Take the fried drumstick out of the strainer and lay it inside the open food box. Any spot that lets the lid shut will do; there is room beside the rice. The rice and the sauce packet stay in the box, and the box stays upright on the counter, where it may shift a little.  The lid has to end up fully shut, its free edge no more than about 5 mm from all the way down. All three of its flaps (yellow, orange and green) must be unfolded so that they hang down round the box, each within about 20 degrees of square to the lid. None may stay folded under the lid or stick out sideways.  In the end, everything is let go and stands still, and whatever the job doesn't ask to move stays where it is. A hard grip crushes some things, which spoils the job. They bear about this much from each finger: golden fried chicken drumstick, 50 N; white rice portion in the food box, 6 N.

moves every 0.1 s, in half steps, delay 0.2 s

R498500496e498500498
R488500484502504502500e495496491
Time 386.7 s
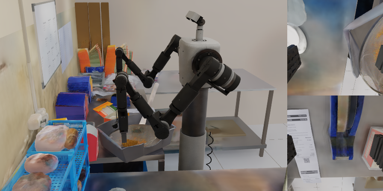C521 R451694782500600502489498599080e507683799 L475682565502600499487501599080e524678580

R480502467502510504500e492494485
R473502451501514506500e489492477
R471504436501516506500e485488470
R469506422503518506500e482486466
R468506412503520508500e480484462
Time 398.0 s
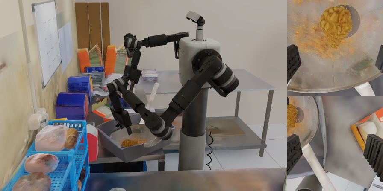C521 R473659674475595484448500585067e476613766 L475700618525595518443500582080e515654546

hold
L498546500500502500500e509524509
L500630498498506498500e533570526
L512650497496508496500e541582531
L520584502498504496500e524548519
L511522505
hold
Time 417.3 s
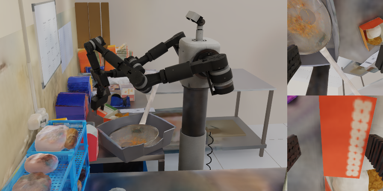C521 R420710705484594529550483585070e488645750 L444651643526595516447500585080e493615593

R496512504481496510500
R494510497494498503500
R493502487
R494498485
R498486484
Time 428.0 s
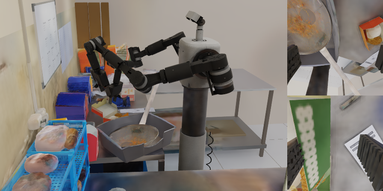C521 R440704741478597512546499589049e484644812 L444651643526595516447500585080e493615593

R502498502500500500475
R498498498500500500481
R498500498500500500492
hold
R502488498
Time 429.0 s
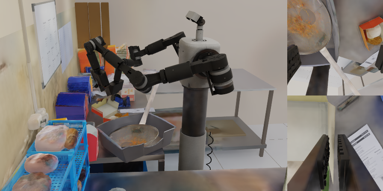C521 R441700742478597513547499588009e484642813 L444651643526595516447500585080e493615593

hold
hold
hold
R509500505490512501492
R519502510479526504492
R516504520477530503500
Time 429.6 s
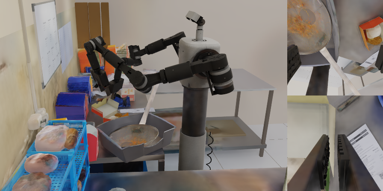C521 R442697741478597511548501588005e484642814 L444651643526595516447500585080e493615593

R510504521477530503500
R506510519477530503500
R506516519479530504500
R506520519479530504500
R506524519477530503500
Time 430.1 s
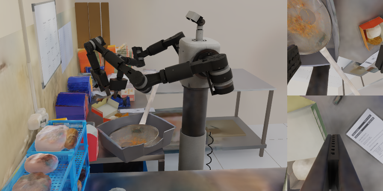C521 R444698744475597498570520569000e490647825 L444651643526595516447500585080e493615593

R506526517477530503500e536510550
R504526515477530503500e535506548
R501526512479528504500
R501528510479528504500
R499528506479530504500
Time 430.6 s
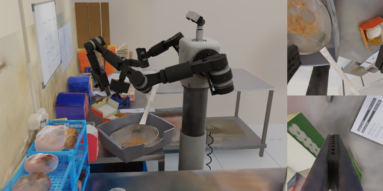C521 R445703746469594485585535541000e499651836 L444651643526595516447500585080e493615593

R498528504477530503500
R498530498477530503500e530512524
R496532500479530504500e526510519
R494528495479528504500
R495530493477528503500
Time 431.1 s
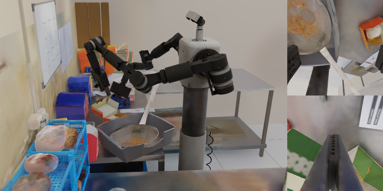C521 R443709746459588476590544506000e507657842 L444651643526595516447500585080e493615593

R498520496488516501500
R499518494490514501500
R488516484483520504500
R494518485486518502500
R494518485486518500500e536560470
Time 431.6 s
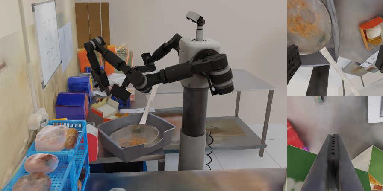C521 R441714745450582472587546481000e513663842 L444651643526595516447500585080e493615593

R490520483484522502500e547576461
R496520481484518500500
R501502490492506497500
R498480500e514526481
R496470502498498500500e515528478
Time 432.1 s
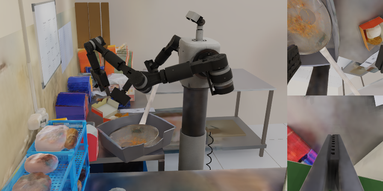C521 R439718741445578470582543462000e520675837 L444651643526595516447500585080e493615593

R498474496
R496474502498498498500
R496478502
R498476500498498498500e504518478
R505474494e507524475
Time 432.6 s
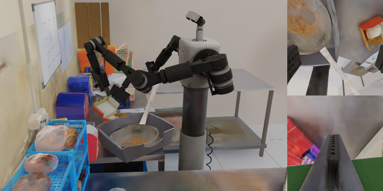C521 R438712741446578468583541462000e521678834 L444651643526595516447500585080e493615593

R509474489494498495500
R509474493496496496500
R506472497498498496500e493504487
R502480496e500512482
R508486487500498498500
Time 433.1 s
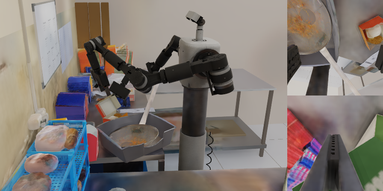C521 R439705740450580466585538463000e520679831 L444651643526595516447500585080e493615593

R516488484503496494500
R516482482503496494500
R514480481503498494500
R516482484505498494500
R512484485503498494500
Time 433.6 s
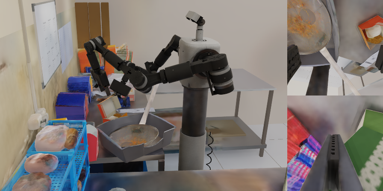C521 R442701737454582466587534465000e516678828 L444651643526595516447500585080e493615593

R514490483505496494500e488508468
R516496480507498495500e491520453
R519494472505498493500
R521496472505498493500
R517496474505498494500
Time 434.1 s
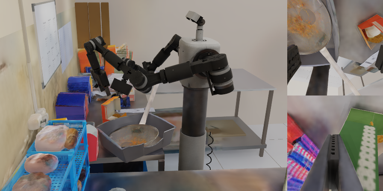C521 R447699733460587470590531469000e511676822 L444651643526595516447500585080e493615593

R517496476505498494500e496520449
R517502478507498493500e500524444
R519508472505498493500
R517510474505498493500
R517510478507498491500
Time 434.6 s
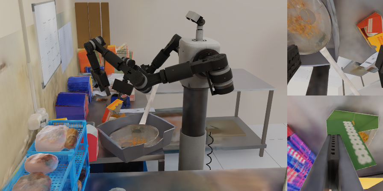C521 R452699728466590474592527471000e509679811 L444651643526595516447500585080e493615593

R517510476507498491500e502516446
R512506481505498494500e510520451
R514512480503498494500
R514518481507498493500
R514520481509498491500
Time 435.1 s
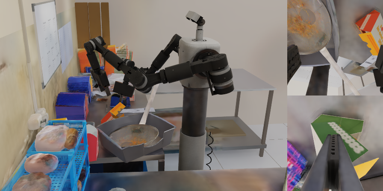C521 R455701723472594480594522474000e508681801 L444651643526595516447500585080e493615593

R512518479507500491500e503508454
R512516483507500491500e507512457
R512520481505498491500
R508524485507498493500
R507524489507500493500
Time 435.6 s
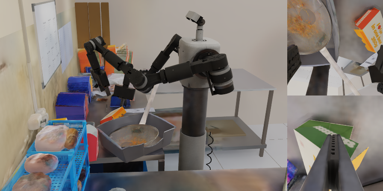C521 R459706720480597487596516476000e508683792 L444651643526595516447500585080e493615593

R507518489505500493500
R505518491504498496500e511510473
R503518494504498498500e515514476
R507516493
R502512496
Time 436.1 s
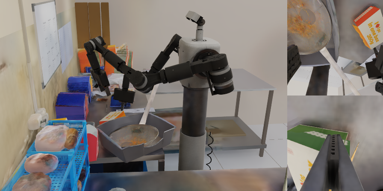C521 R460712718485599492597513478000e509683787 L444651643526595516447500585080e493615593

R502512500
R502496500500500498525
R502482500500500498525
R498474498500500500540
R498472498500500502540e496496483
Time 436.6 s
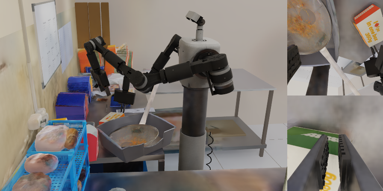C521 R461714717486599492597512478018e510685786 L444651643526595516447500585080e493615593

R498470498500500502540e496496481
R500482498500500500521
R500494500500500500506
hold
hold
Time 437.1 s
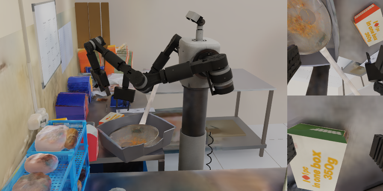C521 R461708717486599493597512478080e507682783 L444651643526595516447500585080e493615593

hold
R496462504e475478505
R490380517498500500500e426430516
R488316535e392386526
R487342539e413396524
R488424521e458446511
R495482506
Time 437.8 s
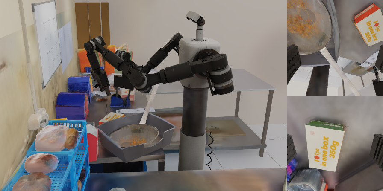C521 R461683721488599491597510478080e496671786 L444651643526595516447500585080e493615593

hold
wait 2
R496502496e498496496
R488506481500500498500e495494487
R478510461496502496500e493490477
R471516440493502493500e492486467
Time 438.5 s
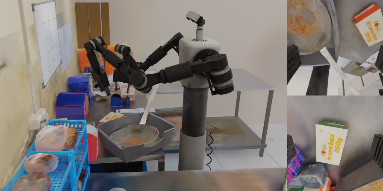C521 R459678722486599492597512478080e491664786 L444651643526595516447500585080e493615593

R464522425493502491500e491482459
R461530415493502489500e490476450
R458536409493502491500e490474445
R459542405495504491500e491470441
R461548405497506492500e491468437
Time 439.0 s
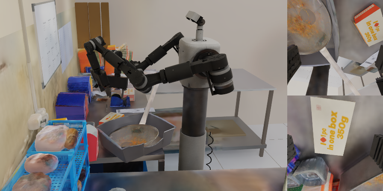C521 R450684705493599486597503475080e489660777 L444651643526595516447500585080e493615593

R464554411499506494500e493466437
R467558418498506496500e497466439
R470558428500506496500e499466441
R475558441504506498500e500466444
R479552453504504500500e502468450
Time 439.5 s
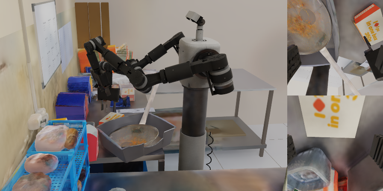C521 R439699682497599483595497469080e487653763 L444651643526595516447500585080e493615593

R484546464504504500500e503472458
R487538474e502476464
R492528483504502500500e503482474
R495516489e502490484
R499504494e501496494
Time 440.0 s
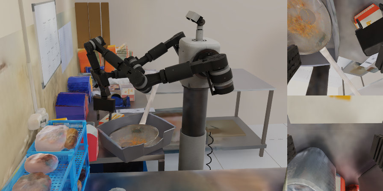C521 R434711673497599486594498465080e488646752 L444651643526595516447500585080e493615593

hold
hold
hold
hold
R500512502500500500488
R502524502500500500488
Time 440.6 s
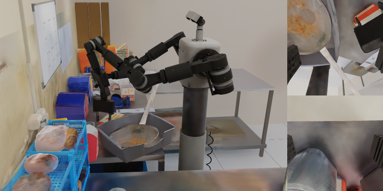C521 R434713672496599487593499464080e488644750 L444651643526595516447500585080e493615593

R504528502500502500494
R503526506500500500492
R505526511500500500492
R508516517e508532517
R511506523e507536523
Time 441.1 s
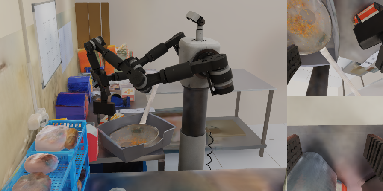C521 R434717672496599487593499464065e489647750 L444651643526595516447500585080e493615593

R513504524
R513504526
R513504528
R511504525
R509504523e514532516
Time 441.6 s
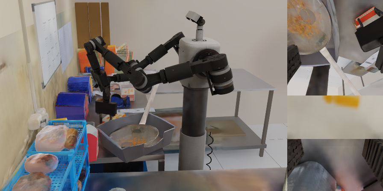C521 R436718677495599487593500464064e490654756 L444651643526595516447500585080e493615593

R510502519e517534510
R514504516
R510502515
R506502515
R502498504e513516489
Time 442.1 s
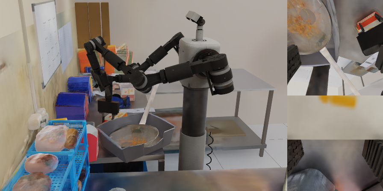C521 R439719682495599487593500464064e492660760 L444651643526595516447500585080e493615593

R497494494e515512478
R499486488498500498517
R499476492498500500517
R496472496500500500506
R496476496e504498482
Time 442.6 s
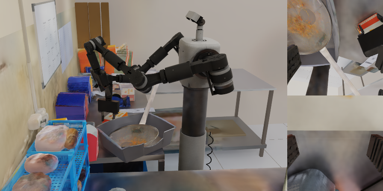C521 R439717683496599487593499464077e494662759 L444651643526595516447500585080e493615593

R498486496e508504485
R503496494
hold
hold
R501462506e491490507
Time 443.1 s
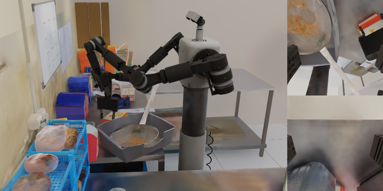C521 R438713682496599487593499464081e493660757 L444651643526595516447500585080e493615593

R505378523498502500500e467462522
R510318539e450436535
R507346541502498504500e458442531
R499428522e480470514
R496482504
hold
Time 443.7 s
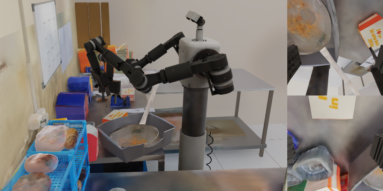C521 R442683688496599487594499465081e487651762 L444651643526595516447500585080e493615593

hold
hold
hold
hold
hold
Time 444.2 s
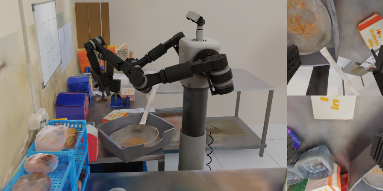C521 R442682689496599487594500465081e486650762 L444651643526595516447500585080e493615593

hold
hold
hold
hold
hold
